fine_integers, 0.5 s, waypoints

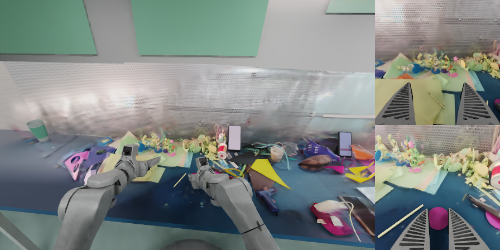R 439 -15 11, 73 18 -65, 24 -97 0, 43. L 438 225 129, 88 -8 -47, -9 -100 0, 119. Base. Camera -117 25 636, 87 0 -50, 0 -100 0
43877,-1483,1055,-27495,-3364,-12558,4334,43813,22532,12890,26492,-1211,15975,11861,0,0,0

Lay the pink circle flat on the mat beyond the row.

43877,-1482,1055,-27569,-3335,-12554,5950,43810,22536,12865,26597,-1127,15911,5799,-28,25,0
